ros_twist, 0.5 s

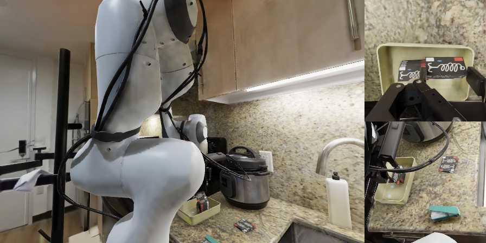R 358 220 126, 0 0 -100, -100 -1 0, 55. Camera -100 -287 404, 59 80 6, 81 -59 -4

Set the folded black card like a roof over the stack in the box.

twist: {linear: {x: 0.048, y: 0.041, z: -0.006}, angular: {x: -0.04, y: 0.00, z: 0.05}}
gripper: {position: 0.052}
